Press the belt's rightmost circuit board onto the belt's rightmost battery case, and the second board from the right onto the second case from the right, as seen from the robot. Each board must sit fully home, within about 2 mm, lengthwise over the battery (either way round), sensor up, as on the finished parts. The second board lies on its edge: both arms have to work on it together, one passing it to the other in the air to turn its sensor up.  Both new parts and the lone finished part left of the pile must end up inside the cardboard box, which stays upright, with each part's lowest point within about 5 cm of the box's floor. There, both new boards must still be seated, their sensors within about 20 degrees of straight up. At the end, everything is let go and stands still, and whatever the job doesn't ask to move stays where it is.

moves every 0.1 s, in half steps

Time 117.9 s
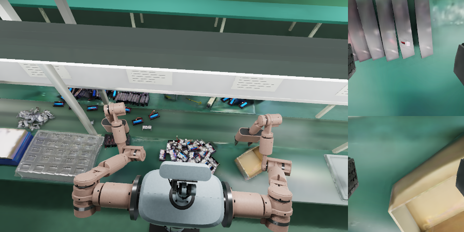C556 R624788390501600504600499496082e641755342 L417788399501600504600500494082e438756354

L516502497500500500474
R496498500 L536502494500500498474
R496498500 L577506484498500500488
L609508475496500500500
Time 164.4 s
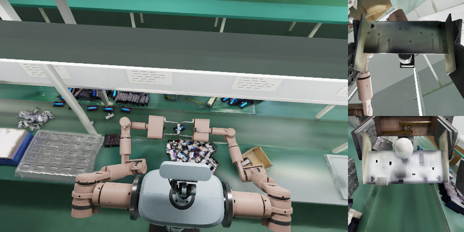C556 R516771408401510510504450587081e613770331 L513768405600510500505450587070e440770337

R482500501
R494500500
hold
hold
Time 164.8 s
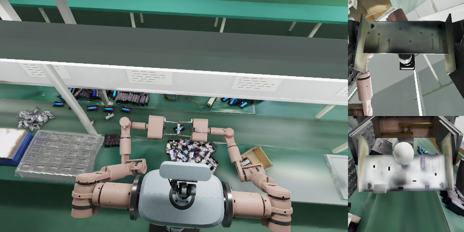C556 R514771408401510510504450587081e612770332 L513768405600510500505450587070e440770337

R500500500500498502460
R500500500500498502460
R500498500500500500460
R500500500500500500460
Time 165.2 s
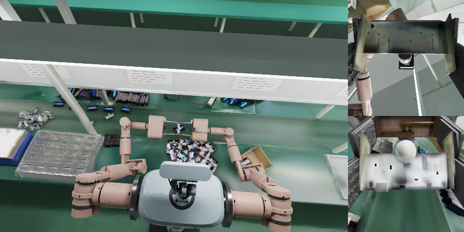C556 R514771408401510510503450587070e612770332 L513768406600510501504450587070e440770337

R500500500500500500460
hold
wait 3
L500500500502500500514
L498500500500500500512
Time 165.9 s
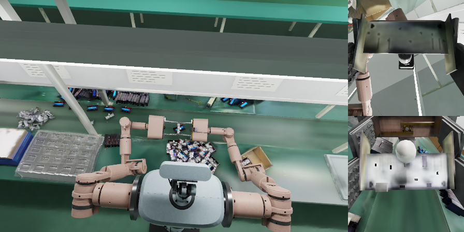C556 R514771408401510510503450587070e612770332 L513768406600510501504450587078e440770337

L500500500500500500509
hold
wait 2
L486498501
L474498501
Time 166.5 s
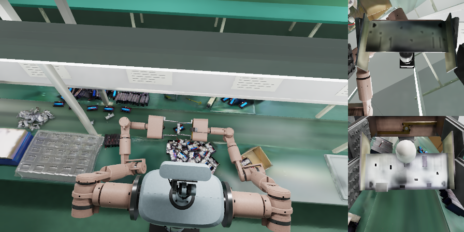C556 R514771408401510510503450587070e612770332 L512768405600510500505450587082e438770337

L444496501e440514501
L420494500e420516502
R502506508494508498490 L406502502
R503512516488516495490 L406502504
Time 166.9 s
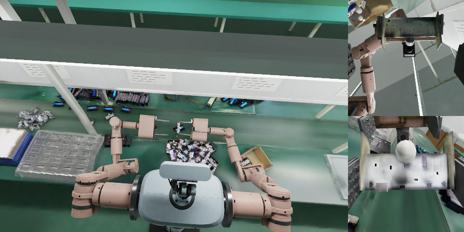C556 R514771409401510512505452587070e612770331 L499767405600509500505450586082e427772337

R509530530475532489490 L430502505
R516542541465546484490 L456500504
R518554541461552478490 L480500501
R518560541459554476490 L494500500e480504497
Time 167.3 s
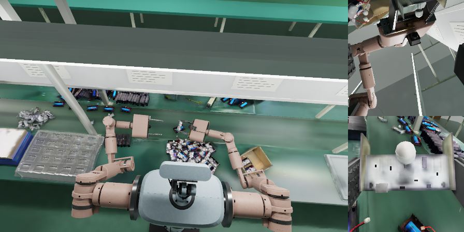C556 R517780418413530539534478592070e613775323 L489766406600510500504450587082e421771339

R520562535459554474490 Le480504495
R519562531459554472490
R515558523459552470490
R515558517456552468490
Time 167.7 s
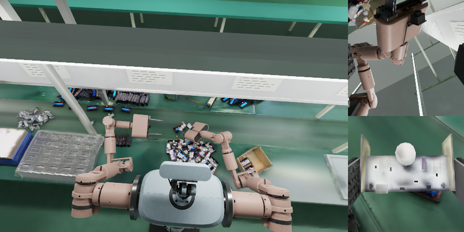C556 R522794423438558553563496578070e605775323 L488767406600510500505450586082e418772338

R510554510457550470490
R508552502457550470490
R502540496465540476490
R498526494473530479490e458444550 Le486502497
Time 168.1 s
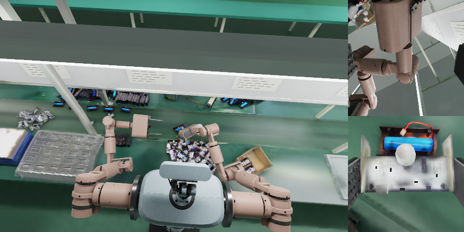C556 R524806423473585546587501549070e582765330 L489767406600510500505450586082e418772338

R490520510485516489490e494456550 Le484502497
R489512533498502494490
R491518522
R496524506
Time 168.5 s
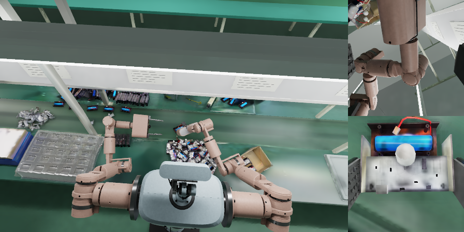C556 R523810426479588543589499545070e581759337 L488767406600510500505450586082e417772338

R500516500e520500509
R500506500e519498513
R504500502
hold
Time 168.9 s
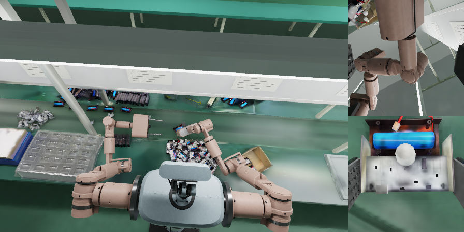C556 R523812426479588543589499545070e583758338 L488767406600510500505450586082e416772338

hold
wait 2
R493498512
R485498523
R479500533502498500490
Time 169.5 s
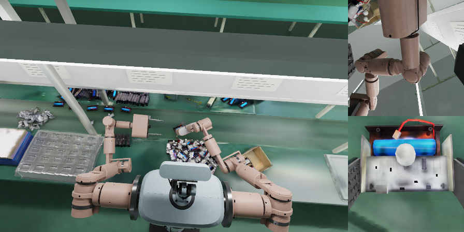C556 R521813429479588543589499545070e582756340 L488767406600510500505450586082e416772338

R476504539e496460534
R485512525e507472528
R497518512
R500520504
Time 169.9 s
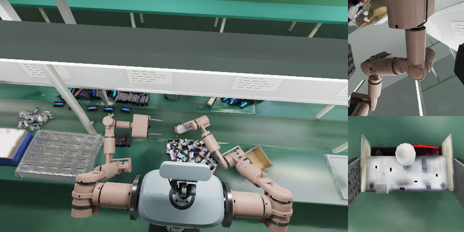C556 R519814434478587544589499546070e582751344 L488767406600510500505450586082e416772338

R502518498
R500514498e514498507
R500512500e517494511
R502506502
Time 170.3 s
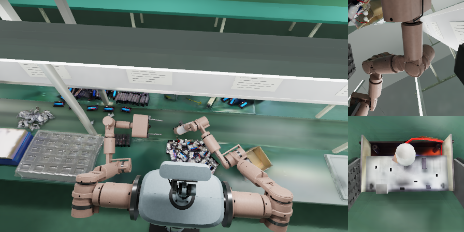C556 R518817433478587544589499546070e584751345 L488767406600510500505450586082e416772338

hold
R502488500
R500476500
R500472500
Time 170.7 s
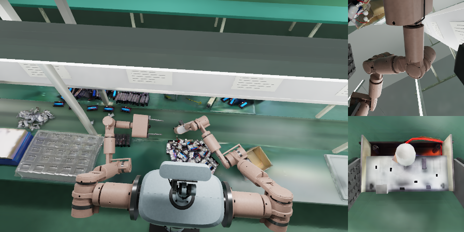C556 R519815433478587544589499546070e584751345 L488767406600510500505450586082e416772338

R500470502
R500482502e513490511
R500494502e510492510
hold
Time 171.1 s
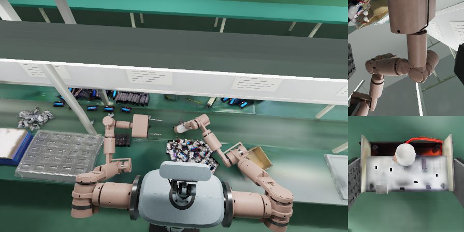C556 R519812433478587544589499546070e585749347 L488767406600510500505450586082e416772338

hold
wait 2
R504486498500498500490
R510472496500496500490
R540452488502488498490
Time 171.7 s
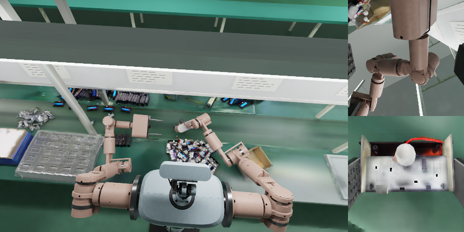C556 R520808432477587543587499549070e589750347 L488767406600510500505450586082e416772338

R565438479502480498490
R601444467502472496490e619516513
R620454458502466496490e638514508
R636468456500466496490
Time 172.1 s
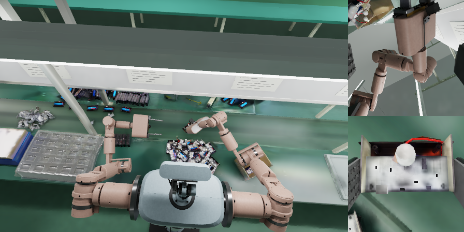C556 R539796425470587538574496567070e611752349 L488767406600510500505450586082e416772338

R638474454500466496490
R638480452500466496490
R636482452498466496490
R636484450498466496490
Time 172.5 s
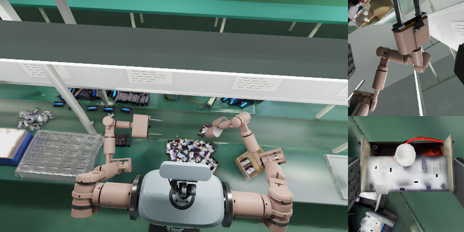C556 R565791414463588529553495585070e638751345 L488767406600510500505450586082e416772338

R636486448498466498490
R638490446498466498490
R638490446498468498490
R636492446498468500490
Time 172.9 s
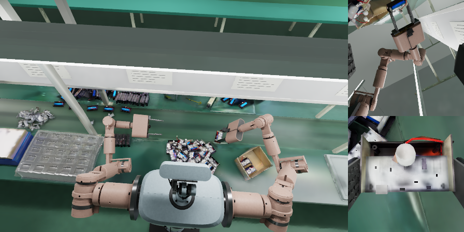C556 R588789404458589519531495595070e658747337 L488767406600510500505450586082e416772338

R634494444496466500490
R633496442496466500490
R631494442496468500490
R631496440496468500490
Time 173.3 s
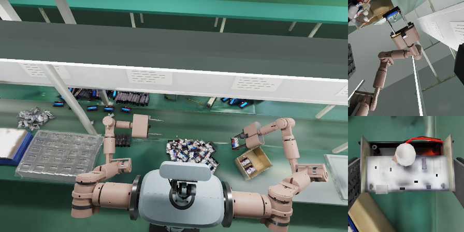C556 R615788392454589505503496600070e674740327 L488767406600510500505450586082e416772338

R631496440496466502490e544470464
R631496438496466502490e535472470
R627498438496468502490
R614498443496472502490
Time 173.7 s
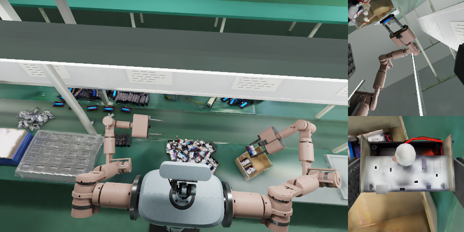C556 R641787379453588491476498597070e682733321 L488767406600510500505450586082e416772338

R602500449496474502490
R570500465496482502490
R545498478498492500490
R520498491
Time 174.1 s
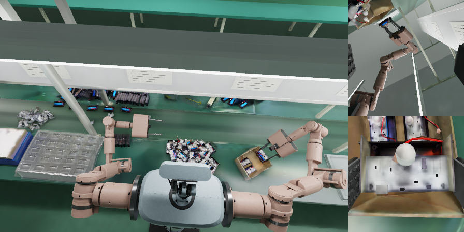C556 R657787371454587483462499593070e685729319 L488767406600510500505450586082e416772338

R506500496
hold
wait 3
R488510499
R476520499
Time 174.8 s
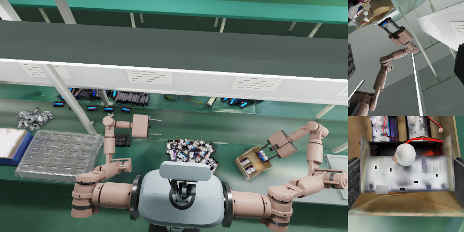C556 R657787371455587483462499593070e685728318 L488767406600510500505450586082e416772338

R480548501
R488572505
R496578504
R500574502
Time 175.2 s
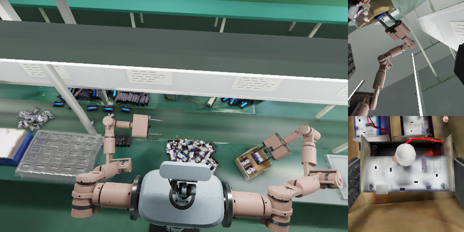C556 R654799372454587483462498592070e683734318 L488767406600510500505450586082e416772338

R500558500
R498544498
R498532498
R500526498
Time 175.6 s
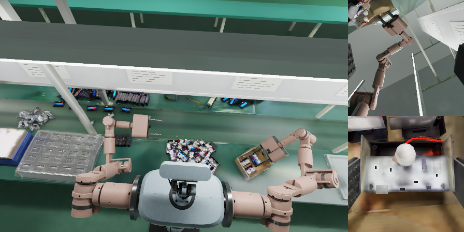C556 R654809372454587483462498593070e681737318 L488767406600510500505450586082e416772338

R500516500
R500506500
hold
hold
hold
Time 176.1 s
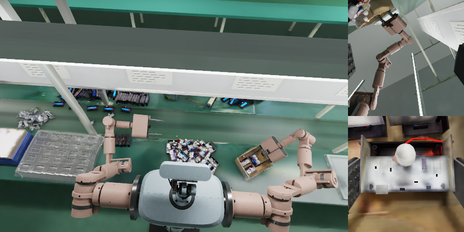C556 R654811372454587483462499593070e680738318 L488767406600510500505450586082e416772338

R500500500498500500514
R500500500498500500507
hold
hold
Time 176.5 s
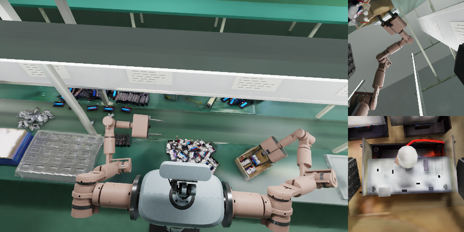C556 R654811372454587482462500593078e680738319 L488767406600510500505450586082e416772338

hold
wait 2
R500484500
R500468500
R500438500
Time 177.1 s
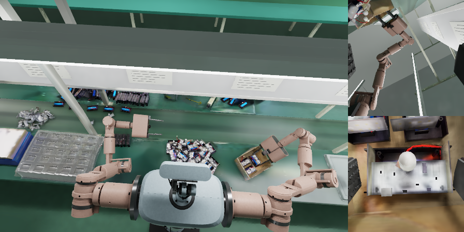C556 R654807371454587481462500593077e681736319 L488767406600510500505450586082e416772338

R500416500
R510398506
R518390509
R516416509
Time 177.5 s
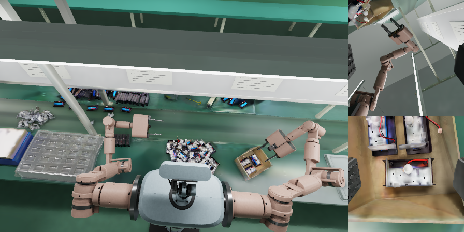C556 R656787372454587481462500592077e683729321 L488767406600510500505450586082e416772338

R512446507
R506474506
R500492502
hold
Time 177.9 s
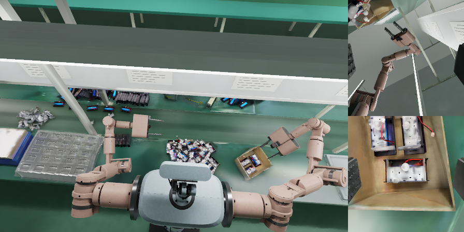C556 R657782373454587482462499593077e684726322 L488767406600510500505450586082e416772338

hold
hold
hold
hold
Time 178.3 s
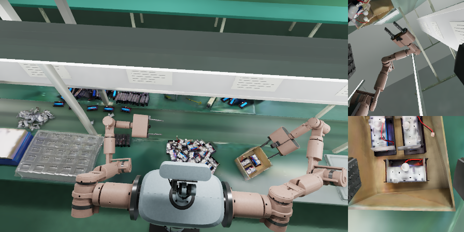C556 R657782373454587482462499593077e684726322 L488767406600510500505450586082e416772338

hold
hold
hold
hold
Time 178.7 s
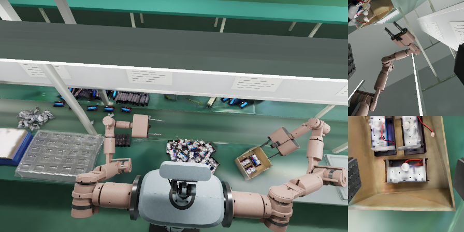C556 R657782373454587482462499593077e684726322 L488767406600510500505450586082e416772338

hold
hold
hold
hold
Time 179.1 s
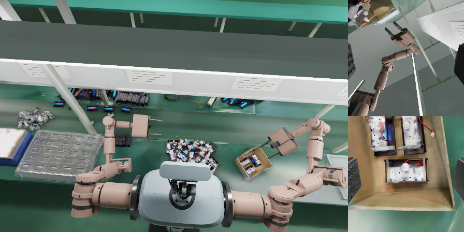C556 R657782373454587482462499593077e684726322 L488767406600510500505450586082e416772338

done
